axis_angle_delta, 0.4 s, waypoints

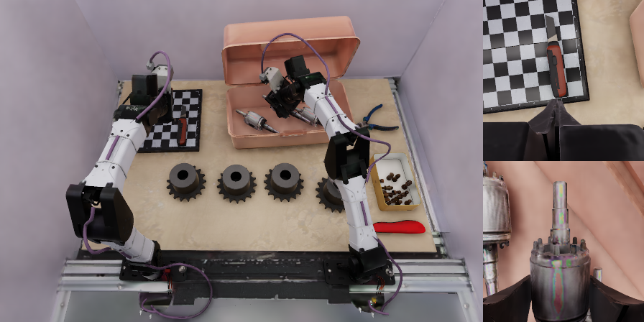R 554 -101 75, 41 37 -84, 81 -57 14, 54. L 436 269 206, 74 -6 -67, -8 -100 0, 0. Camera -145 12 977, 47 3 -88, 2 -100 -3

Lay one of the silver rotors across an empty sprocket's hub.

right position: -1.7 2.7 15.9; rotation: -0.10 -0.81 0.58 20.7; gripper: 1.2
left position: 0.0 0.0 -0.1; rotation: -0.52 -0.12 -0.85 0.4
